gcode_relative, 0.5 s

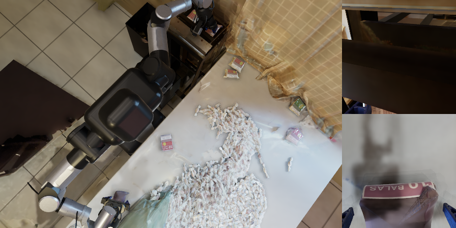R 214 -419 21, -5 9 -99, -89 -46 0, 97. L -50 718 164, 35 8 -93, -93 0 -35, 58. Camera 287 -33 1411, -13 15 -98, 75 67 0

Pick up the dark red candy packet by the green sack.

T1 G91 G1 X0.0 Y0.0 Z0.0 A0.2 B0.1 C-0.2 S24.0
T2 G91 G1 X0.4 Y0.4 Z-0.5 A0.0 B-0.2 C0.1 S68.7
